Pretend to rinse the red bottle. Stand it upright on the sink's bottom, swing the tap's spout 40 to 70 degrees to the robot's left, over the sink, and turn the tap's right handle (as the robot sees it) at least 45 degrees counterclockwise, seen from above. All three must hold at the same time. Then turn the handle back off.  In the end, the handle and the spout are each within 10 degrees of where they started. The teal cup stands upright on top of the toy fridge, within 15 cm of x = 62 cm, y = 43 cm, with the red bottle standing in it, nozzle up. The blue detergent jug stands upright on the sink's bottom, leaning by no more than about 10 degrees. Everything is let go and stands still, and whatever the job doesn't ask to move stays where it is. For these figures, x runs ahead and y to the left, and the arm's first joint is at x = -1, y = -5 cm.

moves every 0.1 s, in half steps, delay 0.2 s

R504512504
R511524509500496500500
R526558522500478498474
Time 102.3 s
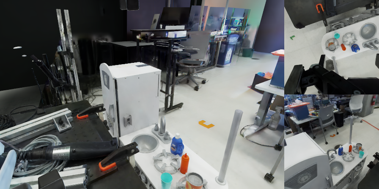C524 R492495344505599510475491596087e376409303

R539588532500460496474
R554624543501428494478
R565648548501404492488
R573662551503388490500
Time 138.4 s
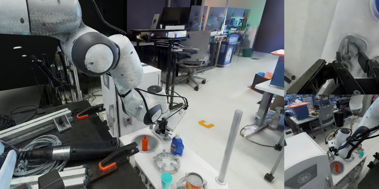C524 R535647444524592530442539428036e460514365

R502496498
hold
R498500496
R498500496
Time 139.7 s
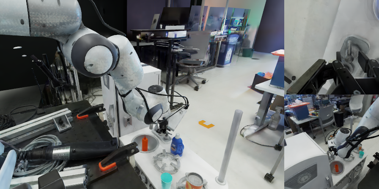C524 R536646444524592530443539428036e460515365

R498496502
R498496502
R498494504500500500491
R496490504502500500491
R496492504502500500467
R496494502502500500473
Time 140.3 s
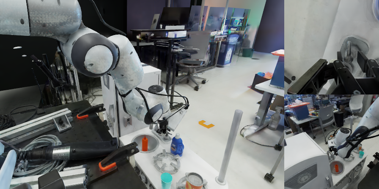C524 R536646444524592530443538428026e460514365

R496496500502500500477
R496492500502500500480
R496492500502500500480
R496492500500500500480
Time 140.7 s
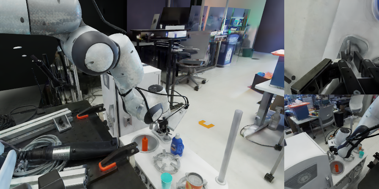C524 R536646444524592530443538428020e461514365

R496492500
R496492500
R496492500
R496492500
R496494500502508502490
R496494500505516506490
R496494500509530509490
R496496500511540513490
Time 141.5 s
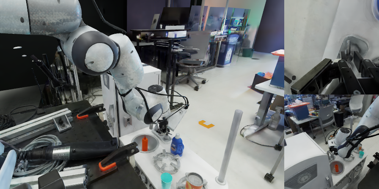C524 R536646444524592530441539429020e461513365

R496496498511546515490
R496498498511548515490
R496498500511550515490
R496498500511552515490
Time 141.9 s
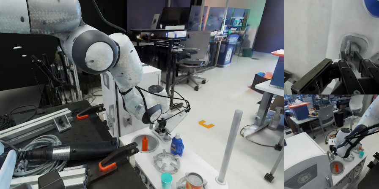C524 R536646444524592531428538442019e460513365

R496498500509546513490
R496500500509540511490
R496500500505528508490
R496500500502518504490
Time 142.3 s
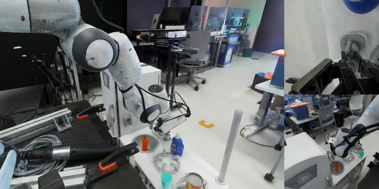C524 R535645444523592531414534463018e459512367

R496500500500510502490
R496500500500508500490
hold
hold
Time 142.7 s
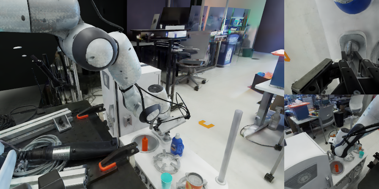C524 R535645444523592531411533468018e459512367

hold
hold
hold
hold
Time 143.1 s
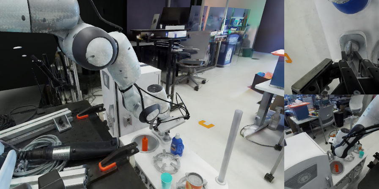C524 R535645444524592530410533471018e459512368

hold
R496500500500498500518
R496500500500498500518
R496500500500498500518
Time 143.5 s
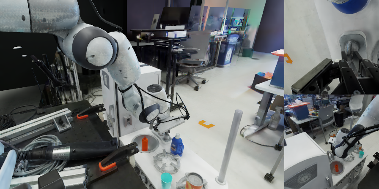C524 R535645444525592530410533471018e459512368

R500498502500498500510
R502498504
R504498504
hold
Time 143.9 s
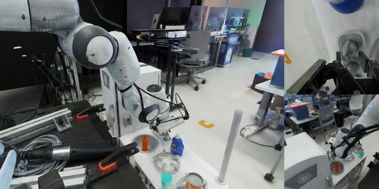C524 R535645443524592530410533471036e459511368

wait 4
R498490496
R495476492
R488450483
R479428474
R468402461497512506510
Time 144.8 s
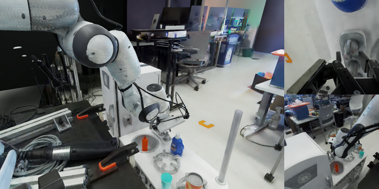C524 R535644444525592531411534471036e459509368

R459384452493524513510
R453382452491554527507
R451386452487578535500
R447396469488594543500
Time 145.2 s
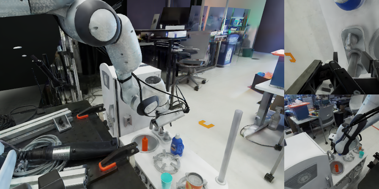C524 R534633442525592530408532476046e461495371

R447402487490602545500
R447418511496606545500
R450432527502608544500
R455468538508606541500
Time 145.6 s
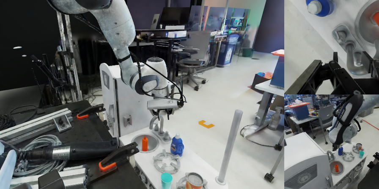C524 R528618440515597517402512517046e455478377

R465496550512604541500
R478538540513588533500
R491572533512572525500
R500584522509546515500
